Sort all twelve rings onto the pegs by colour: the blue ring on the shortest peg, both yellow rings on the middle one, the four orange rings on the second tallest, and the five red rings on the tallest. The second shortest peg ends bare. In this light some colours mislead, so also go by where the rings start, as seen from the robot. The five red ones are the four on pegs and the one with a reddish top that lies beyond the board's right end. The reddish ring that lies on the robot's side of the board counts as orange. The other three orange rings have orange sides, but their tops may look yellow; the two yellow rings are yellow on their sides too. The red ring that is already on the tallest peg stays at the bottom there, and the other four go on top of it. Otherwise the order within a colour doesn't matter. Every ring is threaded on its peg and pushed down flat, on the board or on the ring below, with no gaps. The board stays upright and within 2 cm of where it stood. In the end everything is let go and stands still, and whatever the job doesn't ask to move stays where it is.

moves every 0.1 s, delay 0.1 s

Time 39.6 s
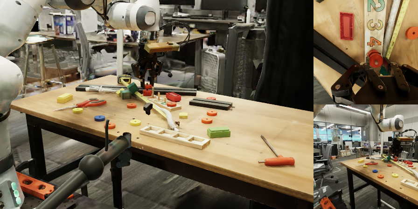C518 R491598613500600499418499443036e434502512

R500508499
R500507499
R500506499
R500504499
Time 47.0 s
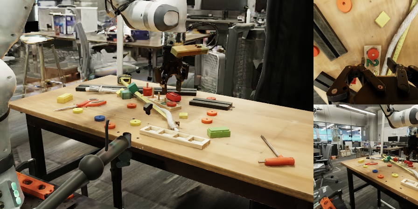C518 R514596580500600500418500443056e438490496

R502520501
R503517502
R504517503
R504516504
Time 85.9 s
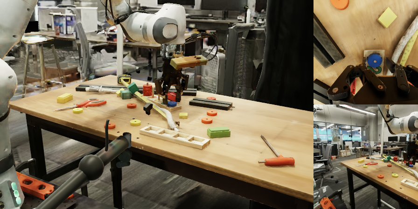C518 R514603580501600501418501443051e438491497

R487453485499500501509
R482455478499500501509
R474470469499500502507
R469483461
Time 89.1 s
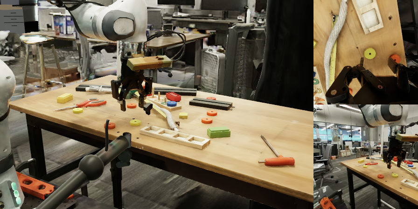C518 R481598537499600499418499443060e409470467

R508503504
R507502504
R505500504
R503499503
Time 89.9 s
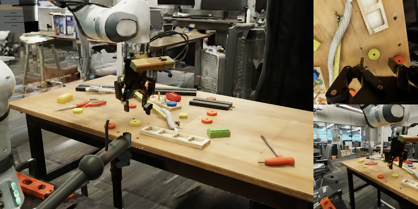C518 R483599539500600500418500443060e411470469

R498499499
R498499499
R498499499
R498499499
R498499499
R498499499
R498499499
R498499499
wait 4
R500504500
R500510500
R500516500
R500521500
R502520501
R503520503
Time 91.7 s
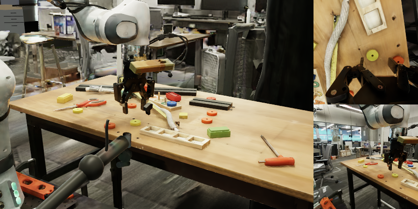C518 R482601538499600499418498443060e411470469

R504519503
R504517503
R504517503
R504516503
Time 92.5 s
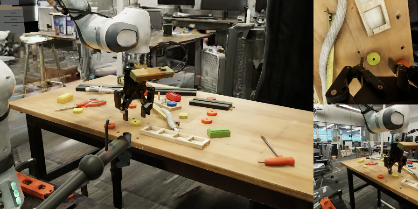C518 R482606538498600499418498443060e414471472

R503510503
R503509503
R503508503
R503508503
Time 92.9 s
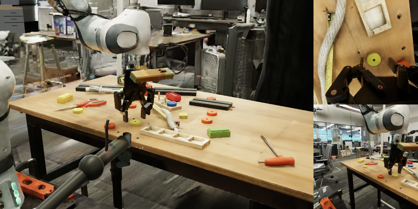C518 R482607538498600499418498443060e415472473

R502507502
R501505501
R501503501
hold
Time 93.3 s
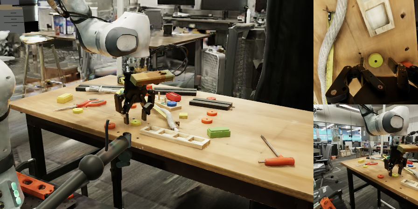C518 R483609538500600500418499443060e416472474

hold
hold
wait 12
R500499500500500500460
R500499499500500500460
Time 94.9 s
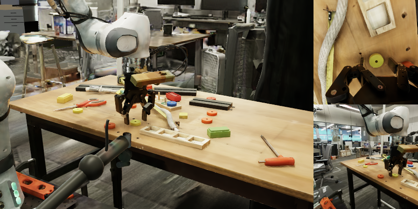C518 R483609538500600500418500443058e416472474

R499499499500500500460
R499499499500500500465
R499499499500500500474
R499499499500500500477
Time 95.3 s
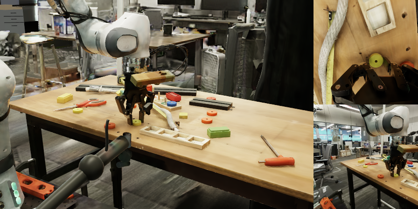C518 R483609539500600500418500443036e416472473

R499499499500500500477
R499500499500500500477
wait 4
R498491498
R498482497
R498465499
R499451501
R503446511
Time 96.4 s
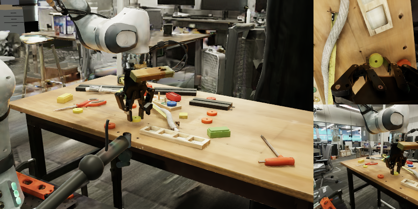C518 R483604538500600500418500443036e413471471

R507446519
R511461531
R514477540
R514491537
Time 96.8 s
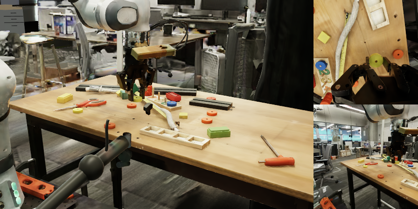C518 R484589543501600502419502442036e409470467

R516501542498502501490
R519507546497503502490
R521508550497503502490
R518508540497503502490
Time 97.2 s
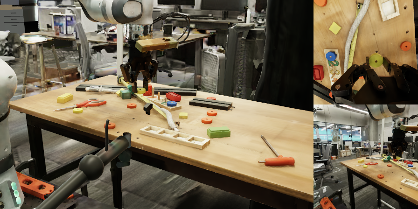C518 R487586554501600502419503441036e412471472

R520508541497503501490
R521507543497503501490
R522506548497502501490
R519506539497502500490
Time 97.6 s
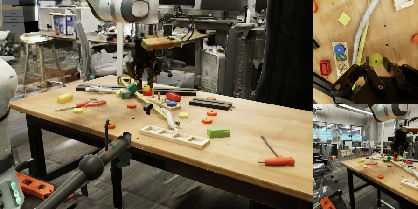C518 R491586565500600503419502442036e418474479

R520507541497502500490
R521508542497503500490
R523507546496503500490
R525508550496502500490
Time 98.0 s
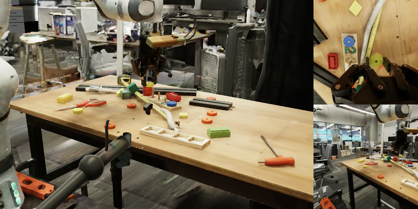C518 R494586576500600503419501442036e424479487

R526510551496502500490
R524511544497502499490
R523516537497503499490
R520519531497503499490
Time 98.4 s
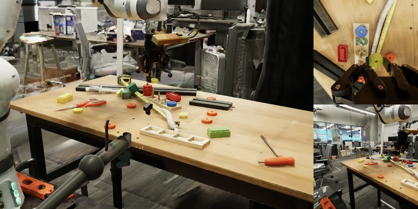C518 R498587590499600503419501441036e430486496

R518520526497503499490
R515517520497503499490
R512518514497503499490
R510517509497503499490
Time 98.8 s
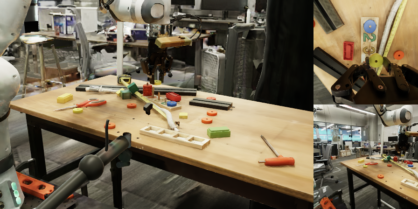C518 R501590595499600503419501441036e433490500

R509517506497503499490
R509517505497503499490
R509515504497502499490
R508516504498502499490
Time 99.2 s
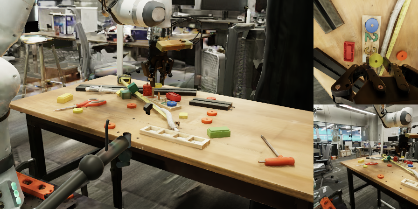C518 R501593596499600502419500442036e434492502

R508516504498502499490
R508515504498502498490
R508512505498502498490
R509510505499502498490
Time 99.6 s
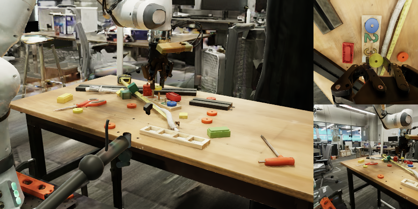C518 R501595596498600501419499442036e435493502

R509508506499503498490
R509508505499503498490
R509508505499503498490
R507508505
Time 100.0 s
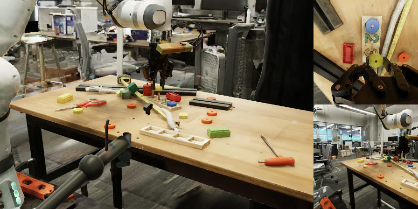C518 R501596596499600500418499442036e435494503

R505506504
R504503503
R503500501
R502498499
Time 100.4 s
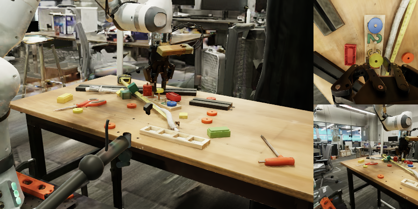C518 R503598598500600499417500444036e436496504

R500498499
R499499499
R498499499
R498499498
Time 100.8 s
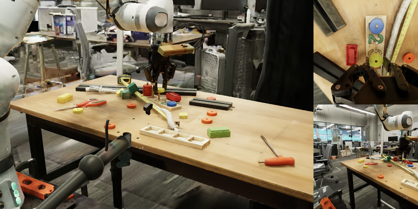C518 R503598598500600500417500444036e437496504

R498499498
R498499498
R498499498
R498499498
R499499498
R499499498
R499499498
R499499498
R499499498
R499499498
R499500498
R498502498
R498504499
R499505500
R500504501
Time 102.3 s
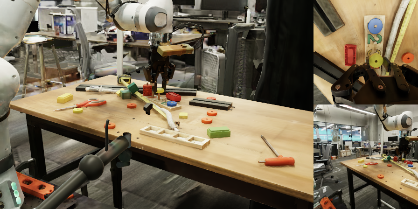C518 R503598597500600500417499444036e437496504

R501503501
R501503502
R501503502
R501503503
R502503503
R502503503
R502503503
R502503503
R501505502
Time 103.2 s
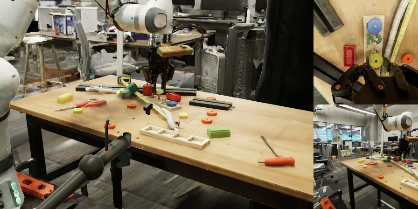C518 R503599597500600499417499444036e437496504

R501506501
R500509500
R500511499
R500513499
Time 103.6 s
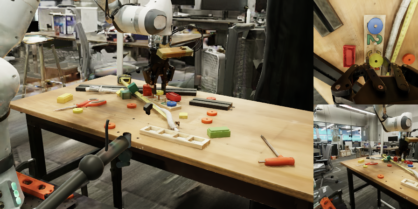C518 R502600597500600500417500444036e437496504

R501513500
R501511501
R502511501
R503512502
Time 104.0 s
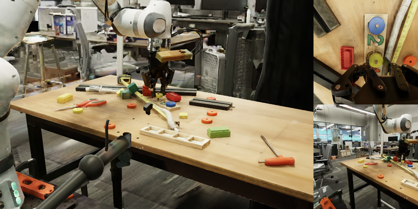C518 R502603596500600500417500444036e437496504

R503512502
R503511502
R503509503
R504507503
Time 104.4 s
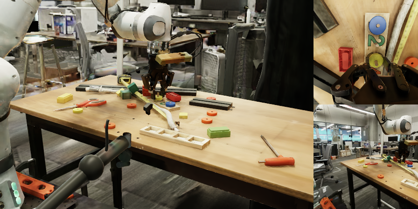C518 R501605596500600500418500443036e437496504

R504505503
R504504503
R504504503
R504503503
R504503503
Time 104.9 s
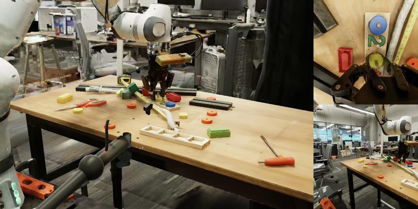C518 R501606596500600500418500443036e437497505

R504502503
R504502503
R503502502
R502502501
R501502500
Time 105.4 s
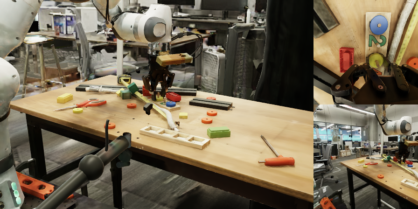C518 R502606597500600500417500444036e437497505

R500502499
R500502499
R499502499
R499502498
R499502498499499500515
